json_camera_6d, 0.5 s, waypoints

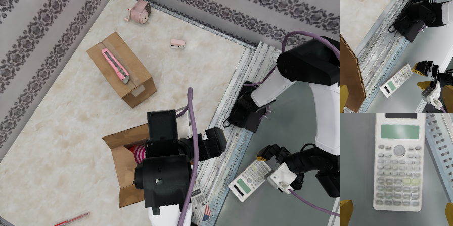R 358 202 656, -31 45 84, -64 -75 17, 92. L 85 78 500, 55 -9 83, 77 -32 -55, 92. Camera 767, -2 -21 -98
{"right": {"position": [0.358, 0.202, 0.656], "rotation": [-0.702, 0.485, -0.522, -0.642, -0.748, 0.167], "gripper": 0.092}, "left": {"position": [0.085, 0.078, 0.500], "rotation": [-0.313, -0.944, 0.102, 0.774, -0.316, -0.548], "gripper": 0.092}}

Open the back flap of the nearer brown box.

{"right": {"position": [0.359, 0.202, 0.656], "rotation": [-0.702, 0.485, -0.521, -0.642, -0.748, 0.168], "gripper": 0.092}, "left": {"position": [0.070, 0.078, 0.499], "rotation": [-0.328, -0.932, 0.151, 0.779, -0.358, -0.516], "gripper": 0.093}}
